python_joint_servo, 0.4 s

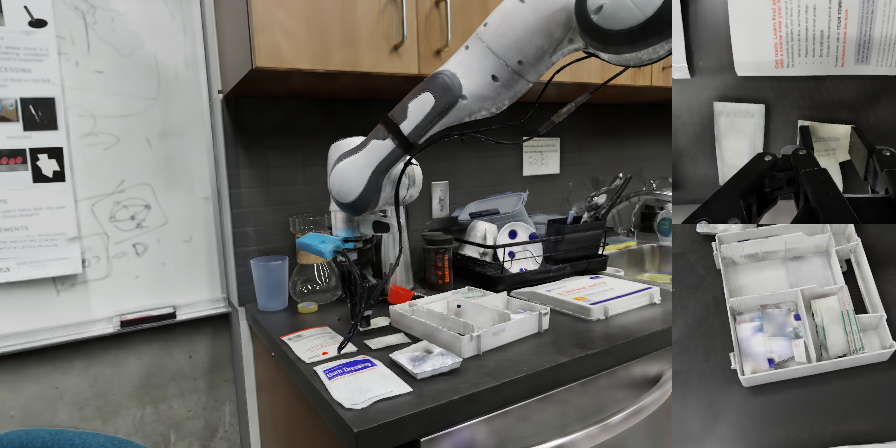R joints 30 33 -5 -97 3 129 113, 605 302 30, -1 0 -100, 100 4 -1, 33. Camera -125 646 317, 92 -38 -12, -39 -92 -6
arm.servo_j([0.532, 0.569, -0.079, -1.685, 0.047, 2.255, 1.977])
arm.gripper.move(0.033)

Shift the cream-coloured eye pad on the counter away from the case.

arm.servo_j([0.532, 0.576, -0.079, -1.672, 0.041, 2.252, 1.984])
arm.gripper.move(0.000)
